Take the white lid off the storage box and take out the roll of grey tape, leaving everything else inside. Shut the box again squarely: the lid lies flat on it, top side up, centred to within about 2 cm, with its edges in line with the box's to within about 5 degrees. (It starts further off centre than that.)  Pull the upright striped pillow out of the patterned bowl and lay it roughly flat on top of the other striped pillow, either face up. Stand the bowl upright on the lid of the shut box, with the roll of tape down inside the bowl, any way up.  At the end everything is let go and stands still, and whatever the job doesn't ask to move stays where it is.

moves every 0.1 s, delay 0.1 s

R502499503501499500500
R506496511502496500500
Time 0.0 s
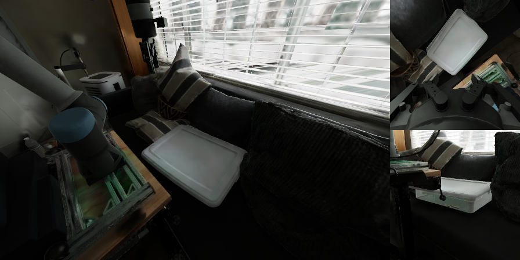C537 R454536401502600500504500400085

R513490524505490501500
R522485540508484501500
R531479558512477501500
R539474576516470501500
R546470594519464500500
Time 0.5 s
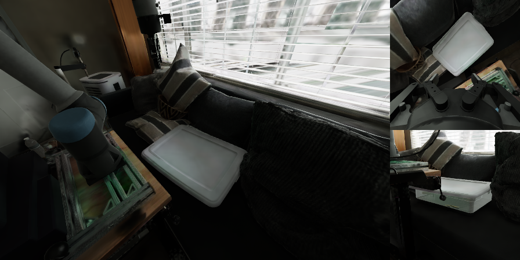C537 R459532410501600507516506401085

R551468611523458499500
R540476590518466499500
R541477602521463498500
R541478614523459497500
R543479634527454495500
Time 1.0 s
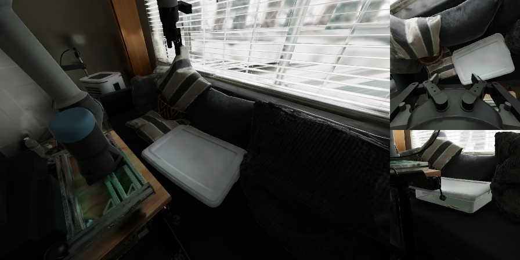C537 R473523438496596527551525418085

R534484609522462496500
R532487621525459494500
R528491630528457493500
R521495604523466494500
R518499617527462492500
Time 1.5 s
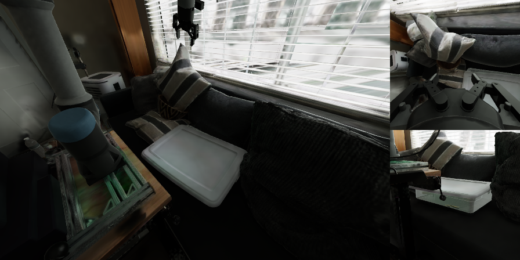C537 R485518475485587547581538455085

R512503625530460491500
R507508637534456489500
R503508610528465491500
R496513611530465490500
R490518608531465489500
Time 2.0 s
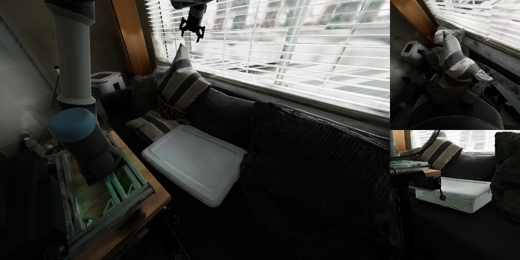C537 R489518511470572562593536504085

R484522611534465488500
R478526608535465488500
R474528600534467489500
R471528587532471490500
R472527572528476491500
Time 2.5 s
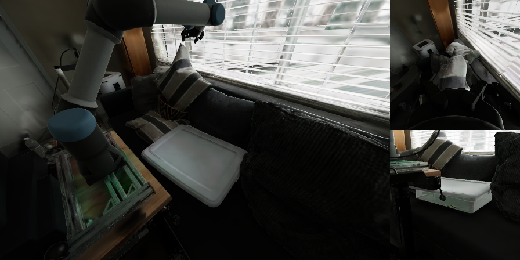C537 R485524543454554570588516546085

R475523556523481493500
R481519539516487495500
R487513524510492497500
R492509514506495499500
R496506507503497500500
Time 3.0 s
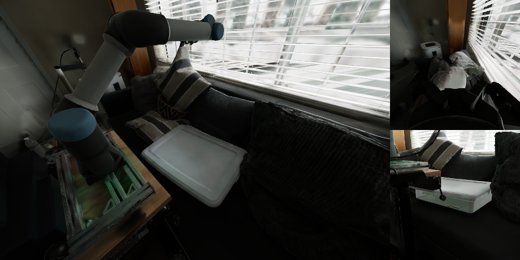C537 R478529559444542571578497563085

R497504504
R498504502
R499504501
R499503501
R500502501
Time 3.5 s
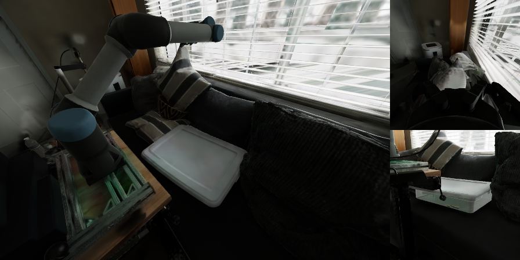C537 R478530560443541571577496564085

R500501500
hold
hold
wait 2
R497502504500500499493
R493504508500500499493
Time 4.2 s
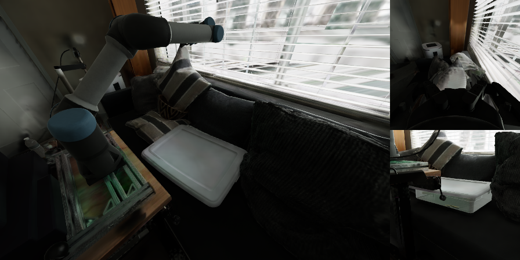C537 R478531561442541571576496564085

R490507512500500499493
R487509515
R486510517
R486510517
R486510518500500500492
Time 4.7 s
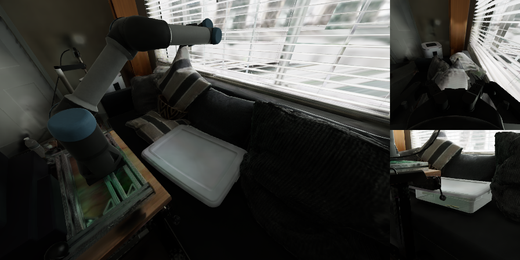C537 R475533564443541571576496564078

R486510518500500500492
R486510518500500500492
R486510518
R486510518
R486509518
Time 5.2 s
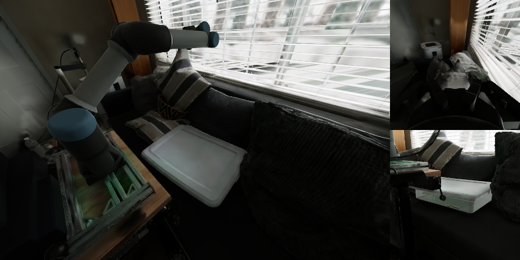C537 R470536569443541571576496564070

R489507514500500500460
R493505509500500500460
R496503506500500500460
R498502503
R499501502500500499460
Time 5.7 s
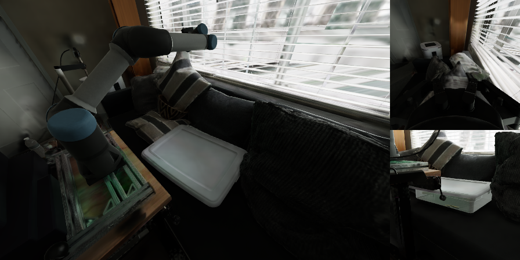C537 R467537573442541571576496565047

R500501501500500499460
R500501501500500500466
R500501500500500500469
R500501500500500500469
R500500500500500500469
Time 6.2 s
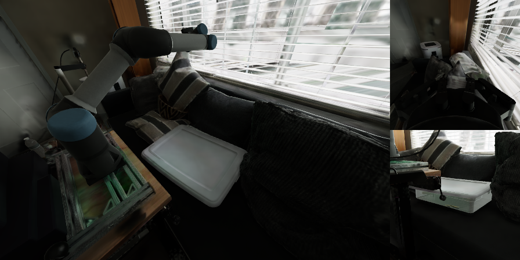C537 R467538573443541571576495565031

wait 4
R493485485504500498490
R485469470507500496490
R478453456511500495490
R474441446513500493490
R479449456511500494490
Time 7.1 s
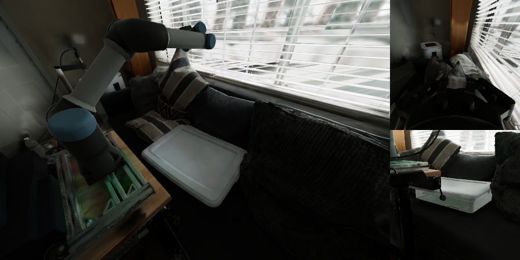C537 R464533568443539572576491564029

R478444454512500494471
R477441453512500494472
R476433450513501494473
R480444459511501495474
R480440458511501495490
